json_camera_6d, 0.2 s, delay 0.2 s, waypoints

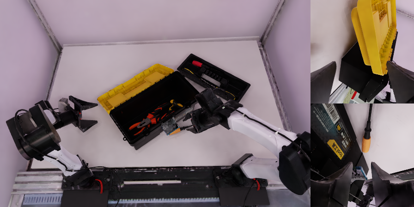R 137 85 941, -25 20 95, 36 93 -10, 35. L -271 43 1012, 68 -32 65, 13 -83 -54, 88. Camera 956, -4 -51 -86
{"right": {"position": [0.137, 0.085, 0.941], "rotation": [0.899, -0.317, 0.303, 0.361, 0.927, -0.101], "gripper": 0.035}, "left": {"position": [-0.271, 0.043, 1.012], "rotation": [-0.717, -0.457, 0.526, 0.131, -0.830, -0.542], "gripper": 0.088}}

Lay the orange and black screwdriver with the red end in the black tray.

{"right": {"position": [0.141, 0.102, 0.960], "rotation": [0.922, -0.284, 0.262, 0.332, 0.930, -0.158], "gripper": 0.036}, "left": {"position": [-0.272, 0.043, 1.012], "rotation": [-0.714, -0.462, 0.526, 0.136, -0.829, -0.543], "gripper": 0.088}}
